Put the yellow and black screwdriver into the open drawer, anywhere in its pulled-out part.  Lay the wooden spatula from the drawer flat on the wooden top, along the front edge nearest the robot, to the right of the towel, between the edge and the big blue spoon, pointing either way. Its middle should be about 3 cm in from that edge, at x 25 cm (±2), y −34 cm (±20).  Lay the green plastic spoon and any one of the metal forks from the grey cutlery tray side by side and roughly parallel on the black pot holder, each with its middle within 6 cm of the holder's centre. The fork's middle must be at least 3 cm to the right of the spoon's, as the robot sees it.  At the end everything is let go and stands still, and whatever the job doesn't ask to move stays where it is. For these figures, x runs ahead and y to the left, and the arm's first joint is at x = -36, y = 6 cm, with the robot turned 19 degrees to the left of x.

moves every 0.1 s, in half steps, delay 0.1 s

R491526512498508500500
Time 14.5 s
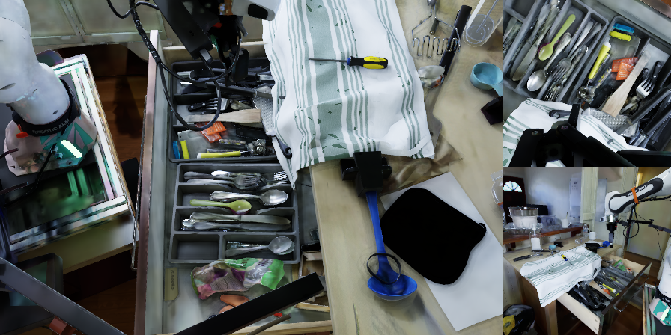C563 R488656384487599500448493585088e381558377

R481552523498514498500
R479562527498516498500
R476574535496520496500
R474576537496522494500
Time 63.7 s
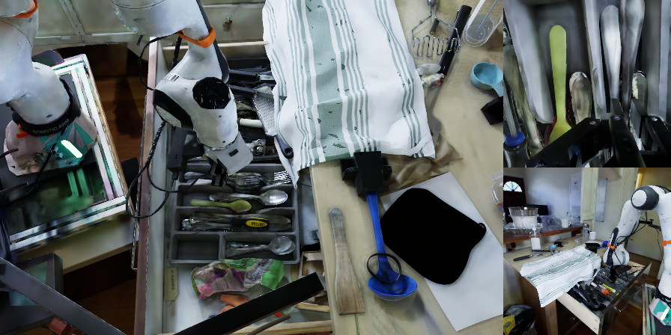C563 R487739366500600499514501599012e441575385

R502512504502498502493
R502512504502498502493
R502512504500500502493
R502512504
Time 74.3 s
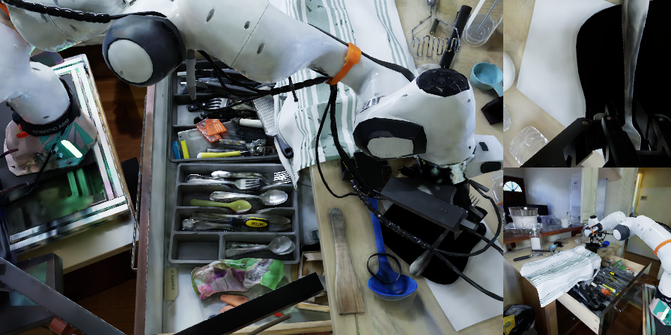C563 R601693314532588465440547564026e467619373

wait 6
R486478509502502500500
R477456519504504500500
R461440526506506500500
R446432535508508500500
R428442538510512500500
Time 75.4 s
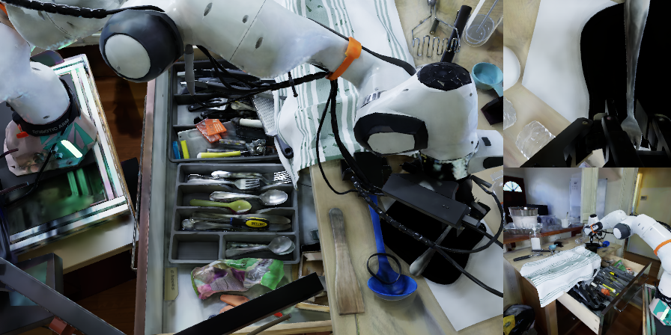C563 R600689315533588466440547565026e466616373

R414456536512514499500
R401474533512516499500
R393484529512518499500
R385492528512518499500
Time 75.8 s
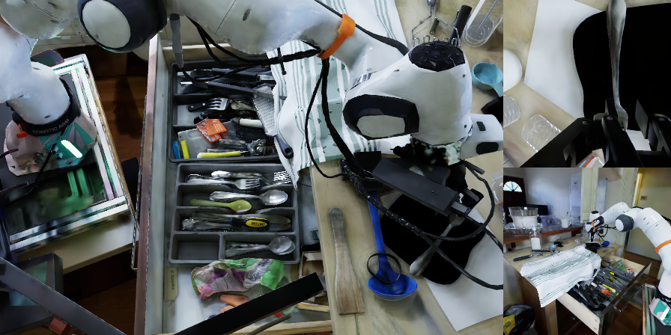C563 R594682318533589468443545569026e462603377

R381494530514518499500
R375492532514520497500
R372490534516520497500
R366490537516520497494
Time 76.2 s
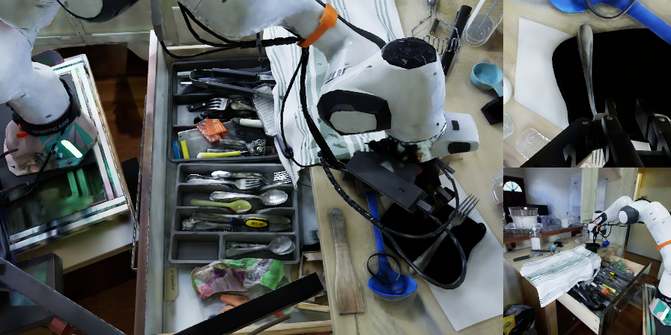C563 R583682320531590471449542575026e456592380

R362490541518520497494
R389492533514516497495
R390492535514516497500
R386494536514518495500
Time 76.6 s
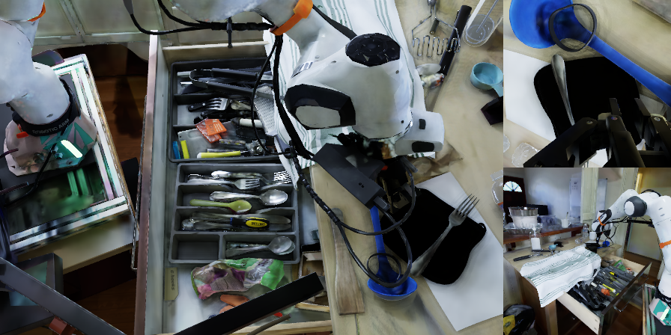C563 R569681323530592474454537581020e448582382

R401496531512516495500
R396498535512516495500
R390500537514518495500
R400500535512516495500
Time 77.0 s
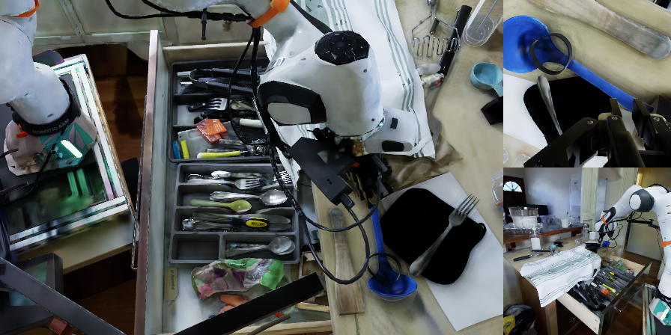C563 R559681326530593477460534585019e440575382

R394502537514516495500
R388504537514516495500
R398506535514516495500
R392510539514516495500
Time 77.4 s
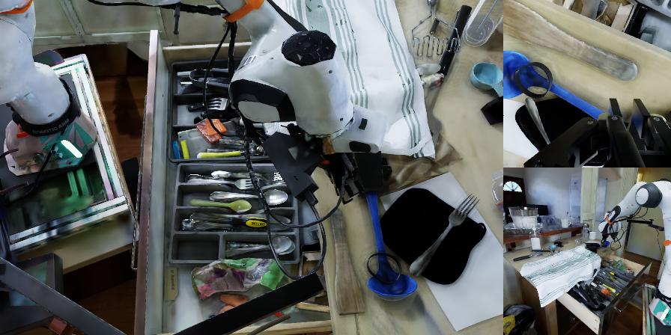C563 R548683328529593480466530589019e433570382

R388512541514516495500
R396512541514516495500
R392516543514516495500
R390520543514516493500
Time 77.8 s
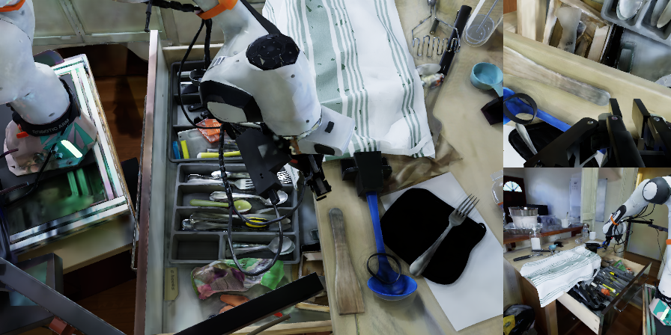C563 R536685331529594483473526593019e426566382

R394522543514516493500
R392526545514516495500
R392530547516516495500
R394530547516516493500
